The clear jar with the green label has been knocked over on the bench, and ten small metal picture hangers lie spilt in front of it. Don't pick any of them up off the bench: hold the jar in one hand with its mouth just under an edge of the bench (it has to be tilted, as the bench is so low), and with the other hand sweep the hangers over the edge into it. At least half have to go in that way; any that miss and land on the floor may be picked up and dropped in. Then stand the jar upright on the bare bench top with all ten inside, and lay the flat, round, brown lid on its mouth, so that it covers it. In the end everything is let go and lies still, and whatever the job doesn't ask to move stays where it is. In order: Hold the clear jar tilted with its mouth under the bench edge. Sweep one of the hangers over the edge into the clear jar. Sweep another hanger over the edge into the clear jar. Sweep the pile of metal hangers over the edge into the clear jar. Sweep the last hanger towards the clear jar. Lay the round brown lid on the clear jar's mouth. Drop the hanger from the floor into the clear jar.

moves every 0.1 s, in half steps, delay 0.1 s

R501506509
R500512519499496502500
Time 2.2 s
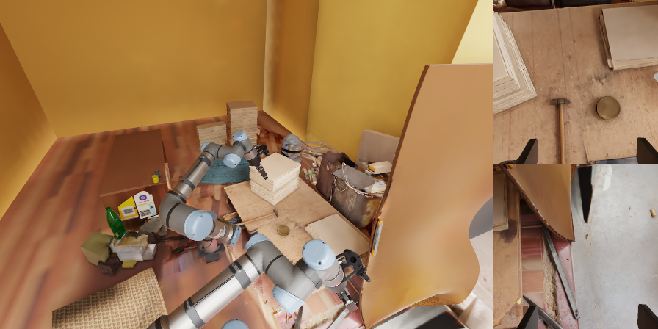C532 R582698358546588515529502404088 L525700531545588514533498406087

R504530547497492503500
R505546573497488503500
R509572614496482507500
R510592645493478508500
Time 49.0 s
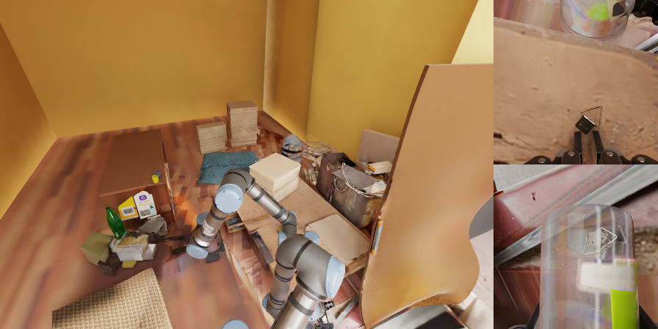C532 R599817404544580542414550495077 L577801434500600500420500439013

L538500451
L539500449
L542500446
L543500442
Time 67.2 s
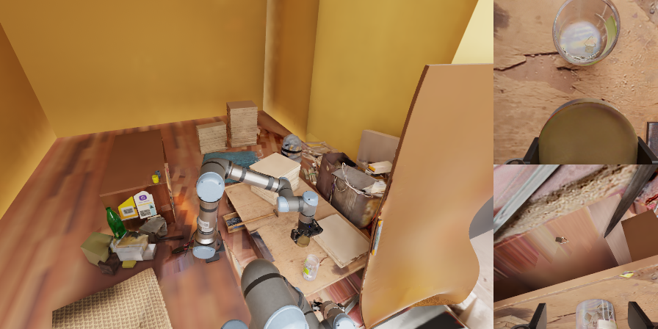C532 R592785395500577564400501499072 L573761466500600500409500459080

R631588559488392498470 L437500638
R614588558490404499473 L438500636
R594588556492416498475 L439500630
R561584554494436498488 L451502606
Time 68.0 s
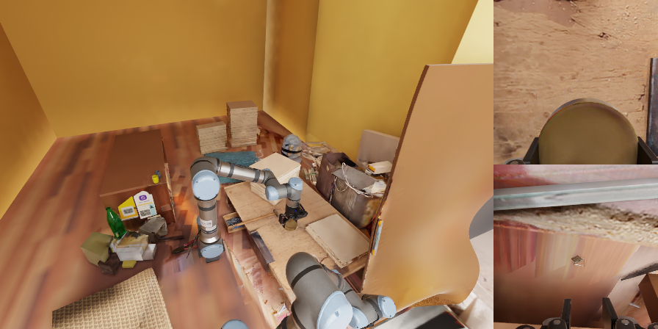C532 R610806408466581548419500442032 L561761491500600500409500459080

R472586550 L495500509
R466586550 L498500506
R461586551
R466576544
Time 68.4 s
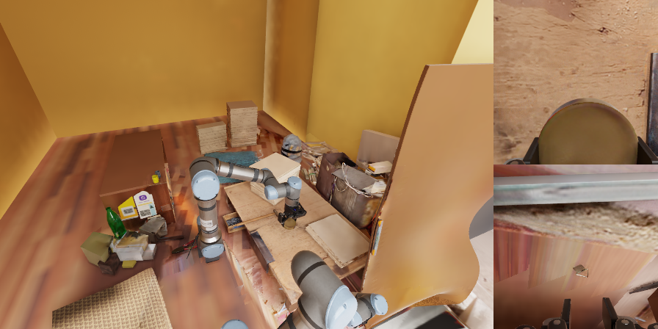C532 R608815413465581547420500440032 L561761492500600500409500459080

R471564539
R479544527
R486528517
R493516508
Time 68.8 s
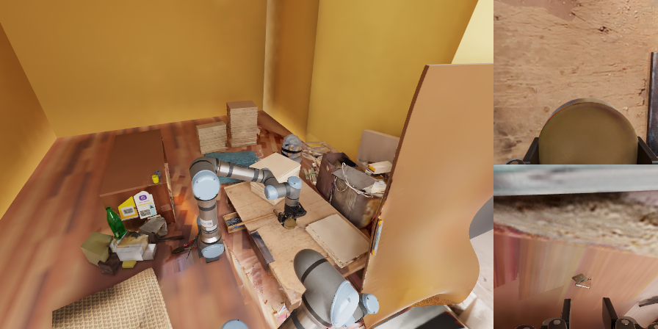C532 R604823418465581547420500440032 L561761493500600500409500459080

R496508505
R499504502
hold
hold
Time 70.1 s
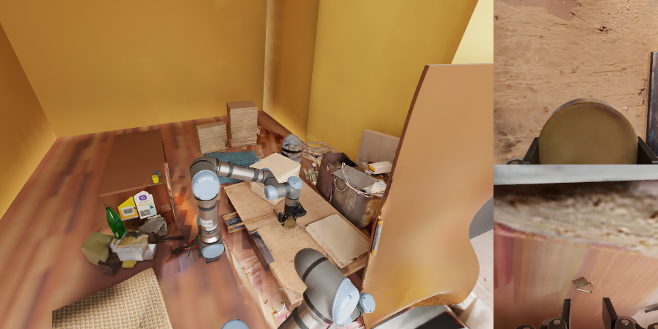C532 R602826420465581547420500440032 L561761493499600500409500459080

R487522515
R490522512
R491520510
R491520508
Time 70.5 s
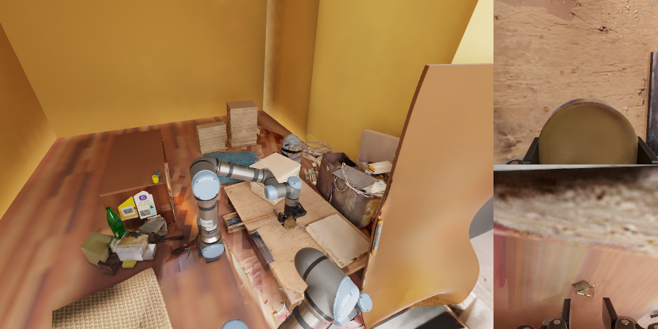C532 R601829422465581547420500440032 L561761493499600500409500459080

R494514506
R494510505
R497506503
R498504501
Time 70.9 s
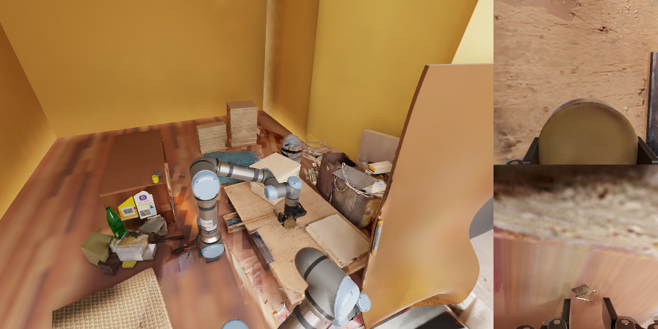C532 R600830423465581547420500440032 L561761493499600500409500459080

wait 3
R498502499
R500504500
R500504500
R500506500
R500506500
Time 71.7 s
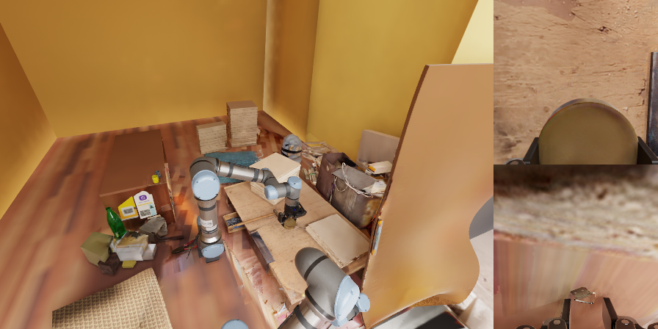C532 R600831423465581547420500440032 L561761493499600500409500459080

R500506500
R502506501
R502504501
R502504501
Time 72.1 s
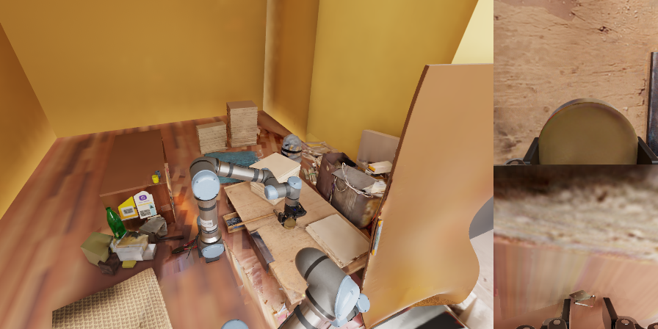C532 R600832423465581547420500440032 L561761493499600500409500459080

R500500500
hold
R500498500
R501496498
R499494498
R499492498
R501490498
R502492499
R502492499
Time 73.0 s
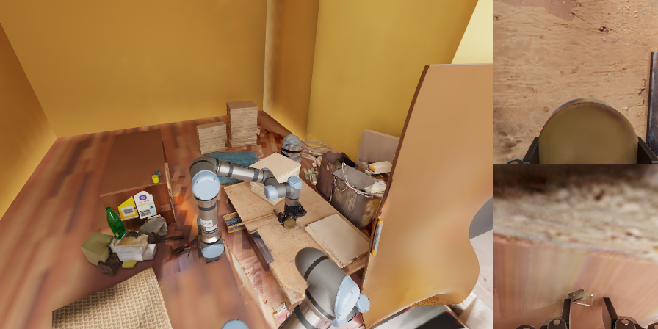C532 R600831423464581547420500440032 L561761493500600500409500459080

R502494499
R504494499
R504498501
R504502501
R504504501
R504504501
R502506501
R502506501
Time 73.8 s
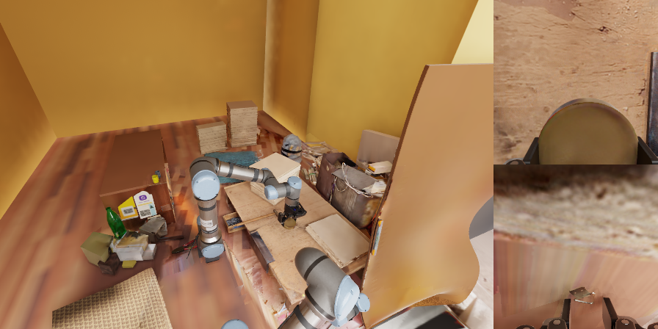C532 R600832423465581547420500440032 L561761493500600500409500459080

R502504501
hold
hold
hold
hold
R500502500
hold
hold
hold
hold
hold
hold
R500502500
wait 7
R498502499500500500493
R498500499500500500493
R498500499500500500493
hold
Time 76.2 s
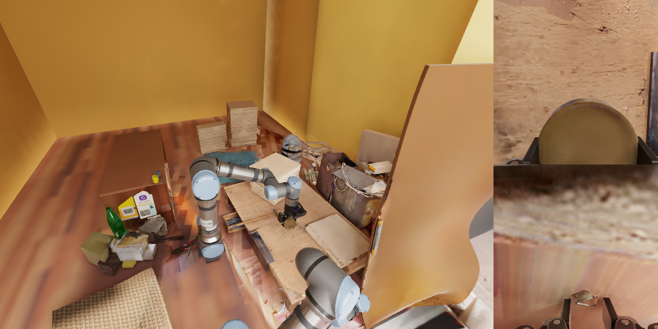C532 R600832423465581548420500440026 L561761493500600500409500459080

hold
R499496496
R499496496
R499496496
R499496498
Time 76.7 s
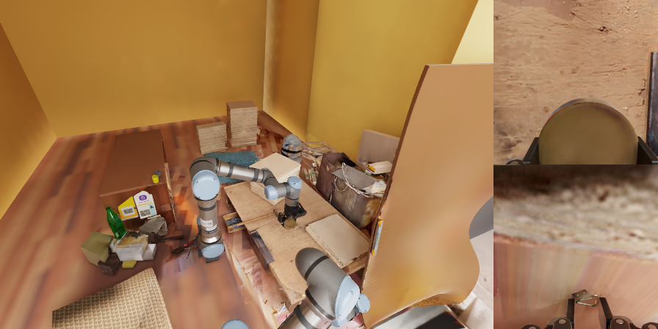C532 R600832423465581547420500440025 L561761493500600500409500459080

R501496498
R500496500
R500496500
R500496500
hold
R500498500500500500494
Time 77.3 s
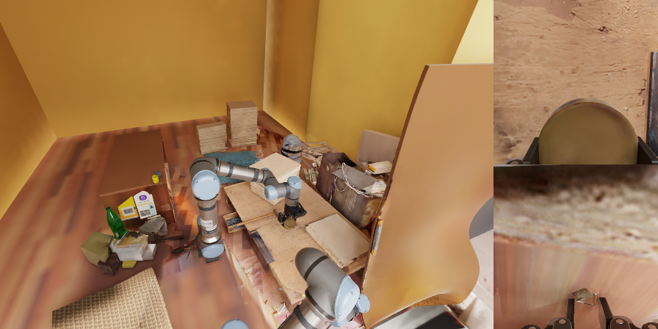C532 R600831423465581547420500440025 L561761493499600500409500459080

R500500500500500500494
R500500500500500500494
hold
hold
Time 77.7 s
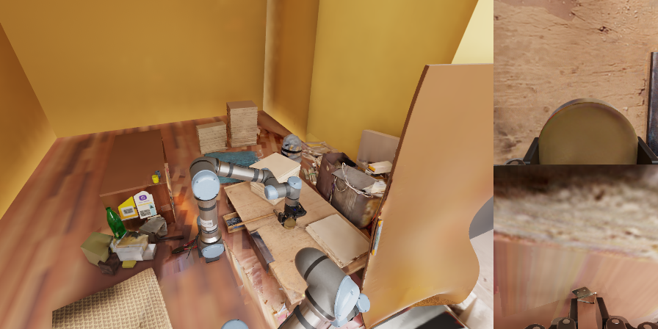C532 R600831423465581547420500440019 L561761493499600500409500459080

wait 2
R500502500500500500493
R500502500500500500493
R500502500500500500493
hold
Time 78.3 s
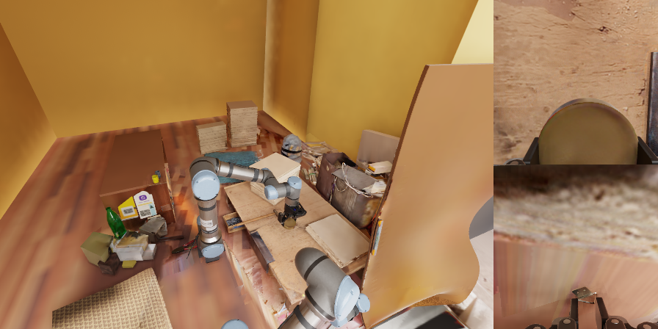C532 R600831423465581547420500440013 L561761493499600500409500459080

hold
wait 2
R500502500500500500494
R500502500500500500494
R500502500500500500494
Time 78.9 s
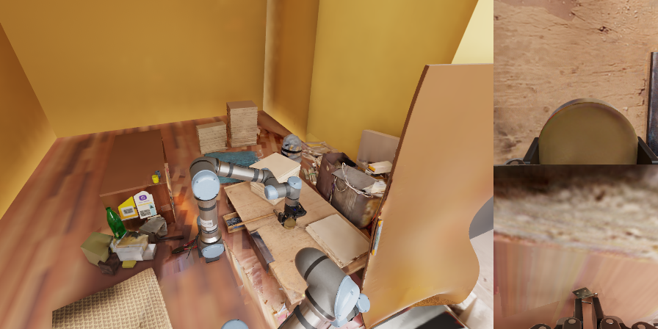C532 R600831423465581547420500440012 L561761493499600500409500459080

hold
hold
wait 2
R503492497498500499490
R504482495
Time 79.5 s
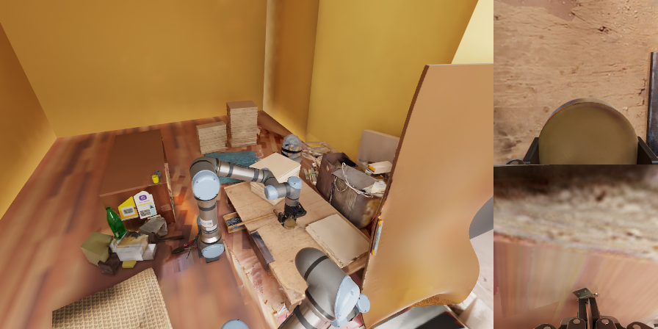C532 R600831423465581547420501440006 L561761493499600500409500459080

R508468488
R514454481
R517448480
R517450480
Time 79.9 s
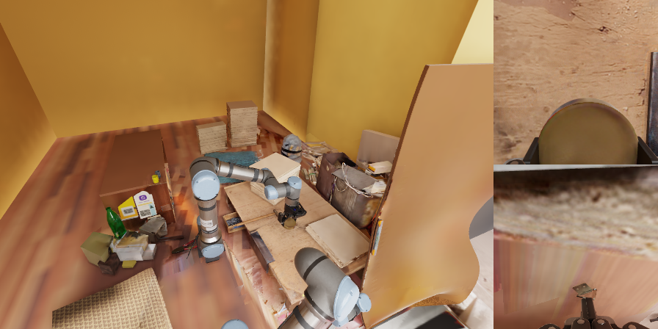C532 R600829421465581547420500440000 L561761493499600500409500459080

R515462486
R511472491
R507482496
R505488497
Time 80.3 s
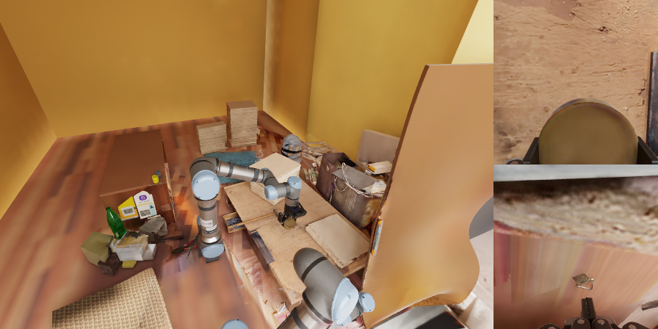C532 R602824419465581547420500440000 L561761493499600500409500459080

R504492499
R502492501
R502494501
R502496501
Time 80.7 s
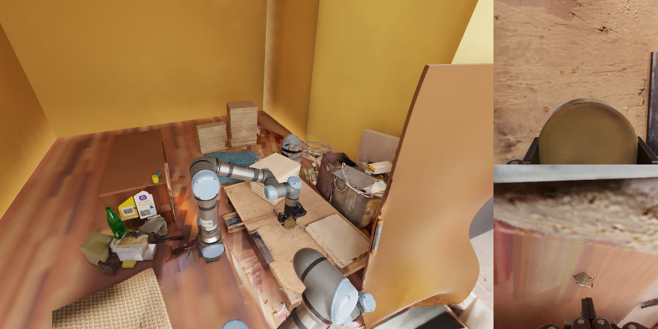C532 R602824419465581547420500440000 L561761493499600500409500459080

hold
hold
hold
hold
R497506503501500502514
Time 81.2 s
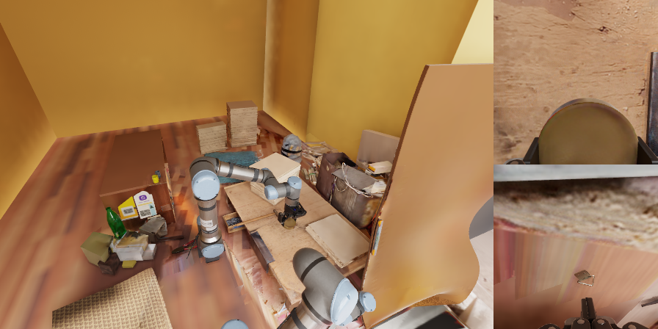C532 R603823419465581547420500440000 L561761493499600500409500459080

R494508505501500502508
R490514505501500502516
R488518507501500502516
R488520507501500502513
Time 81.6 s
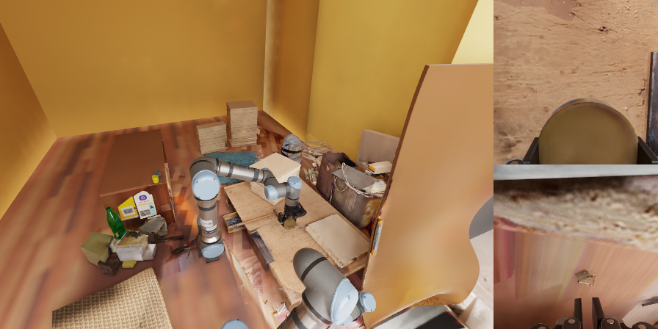C532 R602824420465581547420500440010 L561761493499600500409500459080

R485522508501500502516
R485522508501500502512
R485524508501500502511
R487524509
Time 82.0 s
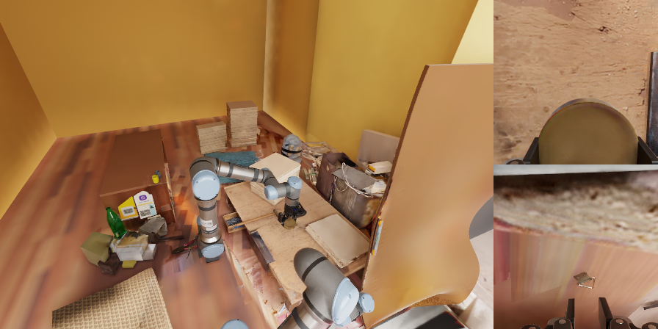C532 R601826421464580548420500440026 L561761493499600500409500459080

R487524509
R487524509
R486524510
R489522509
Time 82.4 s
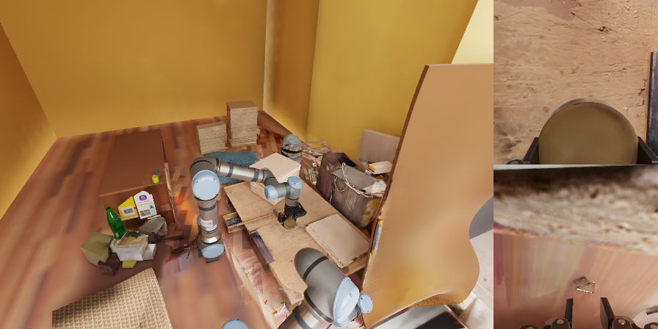C532 R600828422464580548420500440028 L561761493499600500409500459080

R491520508
R493516504
R493512502
R496508501
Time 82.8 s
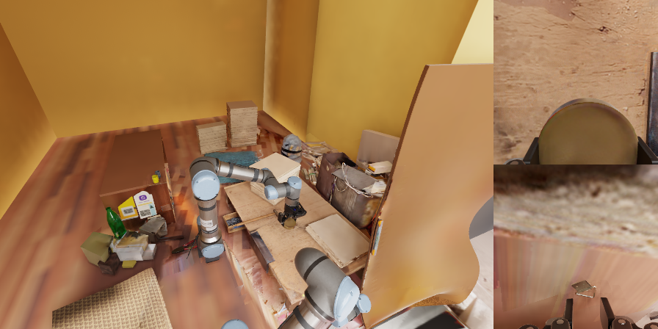C532 R600830422464580548420500440028 L561761493499600500409500459080

R496506501
R496506501
R496506501
R496504499
hold
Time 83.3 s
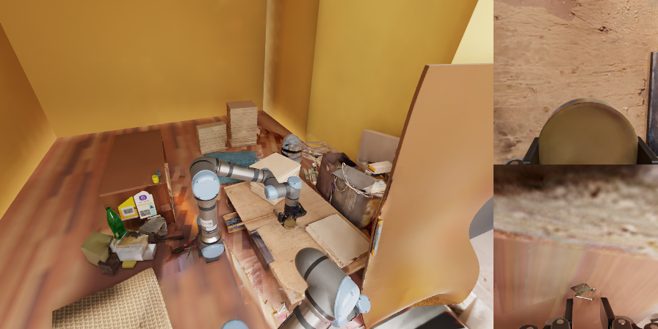C532 R599830423464580548420500440028 L561761493499600500409500459080

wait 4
R502500501
R503504503
R503506503
R503506503
R503504503
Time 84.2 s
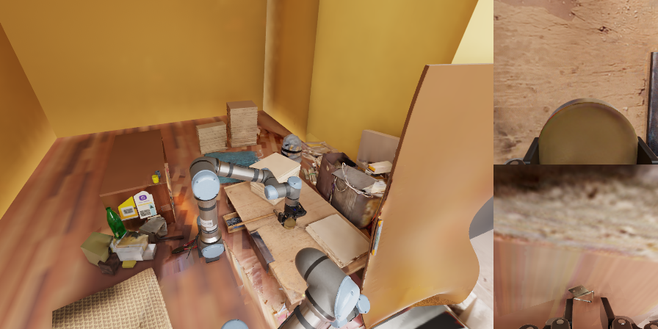C532 R599831422464580548420500440028 L561761493499600500409500459080

R501502502
hold
hold
hold
R500502500
hold
hold
hold
hold
hold
hold
hold
R500502500
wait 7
R500502500500500500494
R500502500500500500494
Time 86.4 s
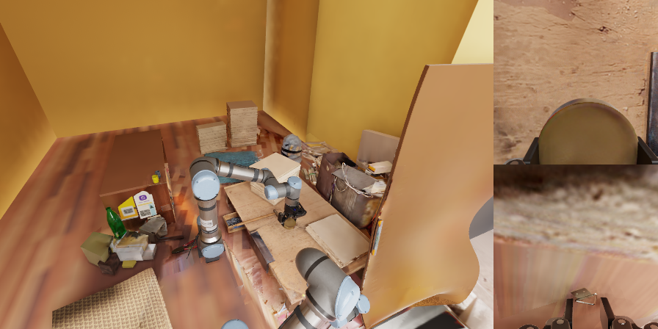C532 R599832423464580548420500440028 L561761493499600500409500459080

R500502500500500500494
hold
hold
hold
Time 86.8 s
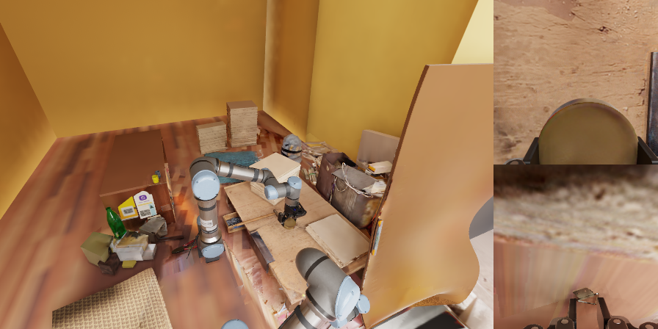C532 R599832423464580548420500440022 L561761493499600500409500459080

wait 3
R498502499500500500493
R498502499500500500493
R498502499500500500493
hold
R497496495
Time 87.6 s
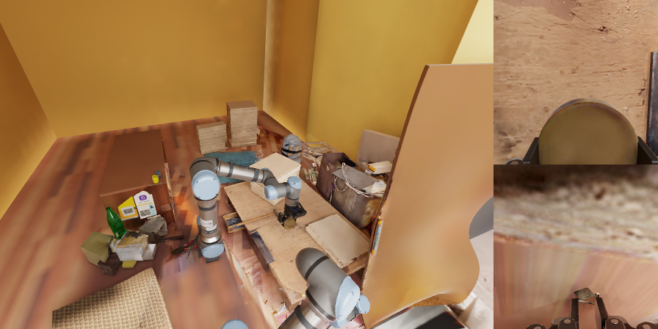C532 R599832423464580549420500440019 L561761493499600500409500459080

R497492495
R499492496
R499492498
R500494500
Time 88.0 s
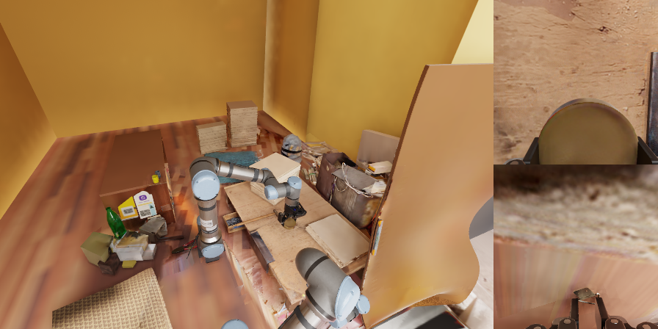C532 R599831422464580548420500440019 L561761493499600500409500459080

R500494500
R500496500
R502494501
R502496501
R502496501
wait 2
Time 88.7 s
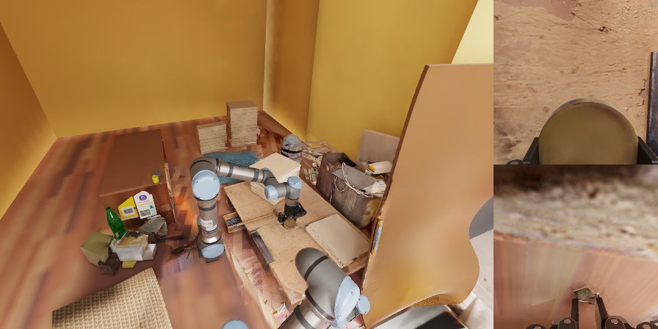C532 R599831422464580548420500440019 L561761493499600500409500459080

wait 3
R500504500
R501510502
R501512504
R501512504
R499510502
R499506502
R499504502
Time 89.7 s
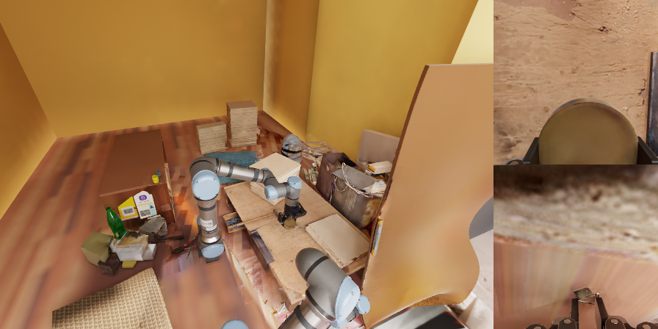C532 R599832423464580548420500440019 L561761493499600500409500459080

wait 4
R499504498
R499504498498500501490
R499504498
R499504498
R497504497
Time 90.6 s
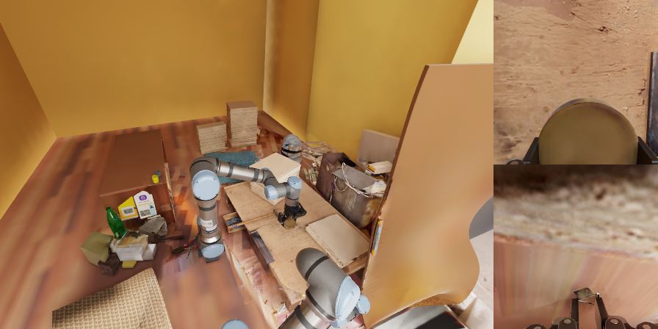C532 R599832423464580549420500440018 L561761493499600500409500459080

R497504497
R497504497
R497504497
R497504497
R497504497
R497504497
R497504497
R497504497
R497504497
R497504497
R497504497
R497504497
R497504497
R500494494
R500486492
R507472485
R511456478
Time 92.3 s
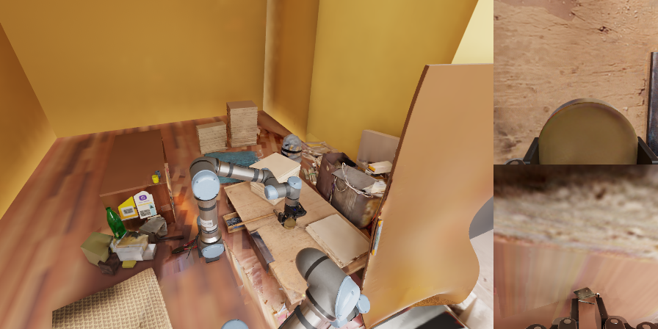C532 R599831423463580548420499440018 L561761493499600500409500459080

R516450476
R518450476
R514462481
R510474486
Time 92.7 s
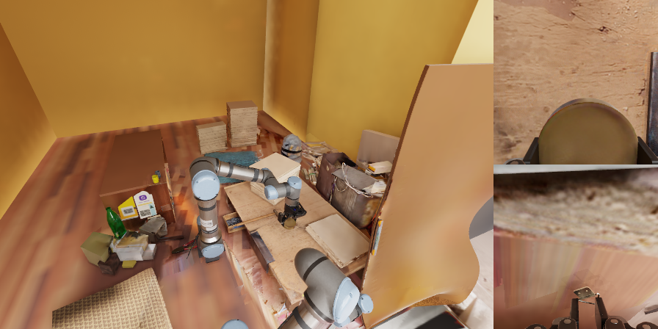C532 R601827420463580548420499440018 L561761493499600500409500459080

R507484492
R506490495
R502492499
R502496501
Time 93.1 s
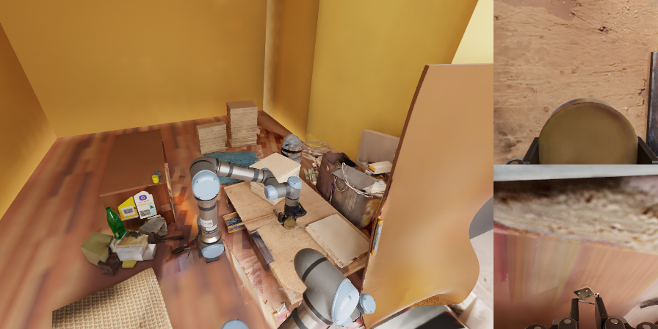C532 R602824419464580548420499440018 L561761493499600500409500459080

hold
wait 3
R504492495
R510480488
R521452471
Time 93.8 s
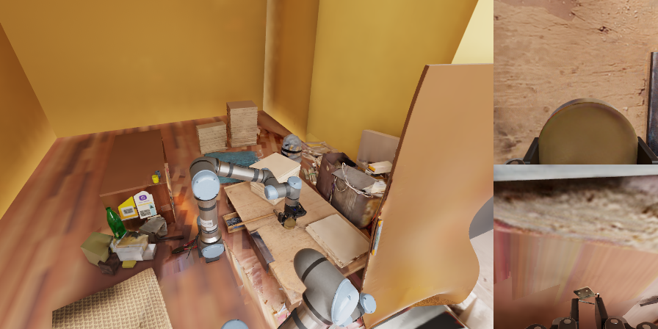C532 R602824419464580548420499440018 L561761493499600500409500459081

R535426454
R540400445499500498490
R543384442497502497490
R531360455490506493490
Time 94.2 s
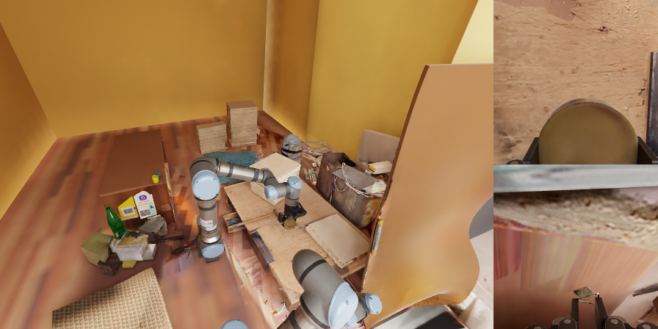C532 R606814414464580548420500440018 L561761493499600500409500459081

R520344469483510488490
R504324489474516484490
R493312504466520481490
R483304516461524478490
